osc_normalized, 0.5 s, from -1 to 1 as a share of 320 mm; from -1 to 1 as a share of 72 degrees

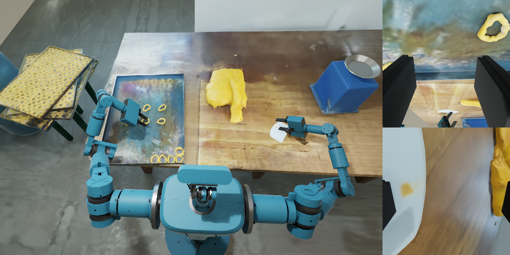R 579 -504 47, 48 67 -56, 31 47 82, 72. L 513 346 138, 2 -56 -83, 100 2 1, 39. Camera -148 23 1215, 50 3 -86, 4 -100 -1

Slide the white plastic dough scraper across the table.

[-0.122, 0.015, 0.000, -0.004, 0.000, 0.032, -1.00, 0.000, 0.000, 0.000, 0.000, 0.000, 0.000, -0.09]
